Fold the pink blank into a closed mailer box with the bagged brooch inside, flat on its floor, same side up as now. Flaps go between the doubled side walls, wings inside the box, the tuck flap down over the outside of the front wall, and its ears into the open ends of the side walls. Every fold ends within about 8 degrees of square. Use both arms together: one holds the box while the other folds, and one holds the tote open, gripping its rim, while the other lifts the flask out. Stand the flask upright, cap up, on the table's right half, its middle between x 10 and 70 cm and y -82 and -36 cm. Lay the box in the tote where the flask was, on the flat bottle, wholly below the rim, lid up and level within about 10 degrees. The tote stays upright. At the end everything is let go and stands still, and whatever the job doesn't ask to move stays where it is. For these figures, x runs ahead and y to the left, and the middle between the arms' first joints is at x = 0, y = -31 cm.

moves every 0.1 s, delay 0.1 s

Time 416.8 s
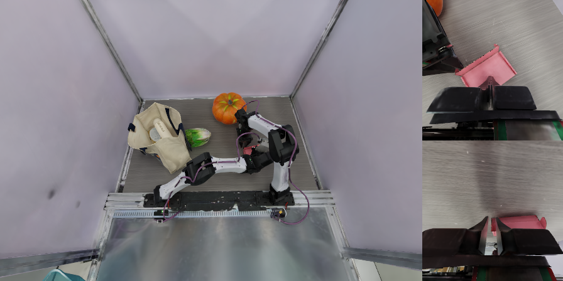C560 R543729370500600506599500510018 L562726355532553579593500462000

R496501498499493500493 L501501496
R495501498499495500500 L501501496
R495501498499496501500 L501501497
R495501497499496501500 L500501497
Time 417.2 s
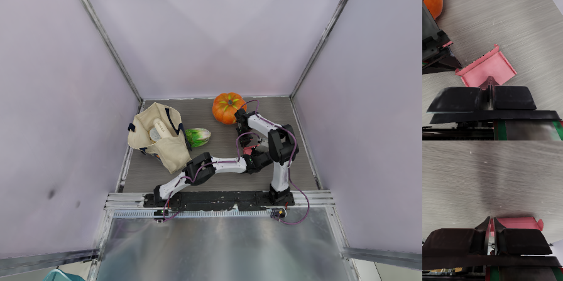C560 R543729370500600506599499514009 L562726355532553579593500462000

R495501497499496500491 L501501496
R496501498499497500491 L501501496
R498501499 L500501496
L500501497
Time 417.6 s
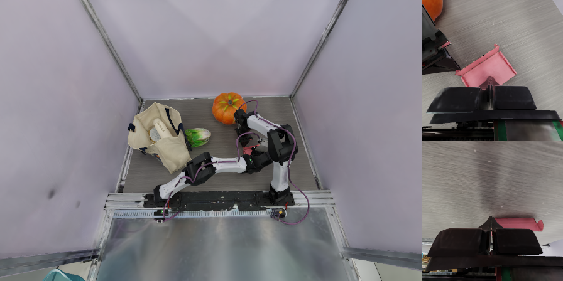C560 R542729370500600506598499518001 L562726355532553579593500462000

L500501497
L501501496
L501501496
L501501496
L501501496
L501501496
R499501499500501501514 L500501497
R499501499500501501510 L501501497
R499500499500501500508 L501501496
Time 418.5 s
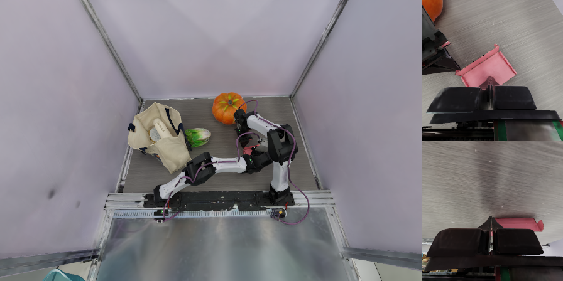C560 R542729370499600506598500518006 L562726355532553579593500462000

L501501496
R502501501 L501501496
R503501501 L500501497
R503501501501501499509 L500501497
R502500501500501499509 L501501496
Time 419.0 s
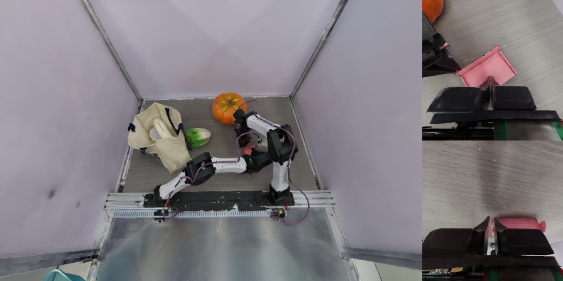C560 R541729370498600505598501518011 L562726355532553579593500462000

R502500500500501499508 L501501496
R502500500 L501501496
R502500501 L501501496
R502500501 L501501496
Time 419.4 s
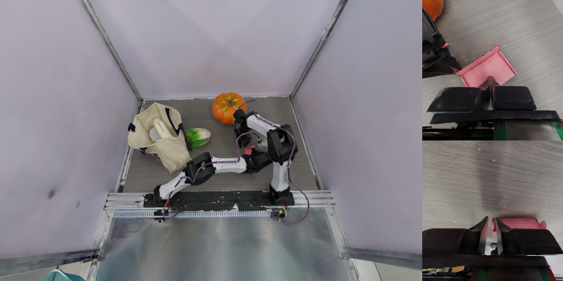C560 R541729370498600505598501518019 L562726355532553579593500462000

R502500501 L500501497
R502500501 L501501497
L501501496
L501501496
L501501496
L500501496
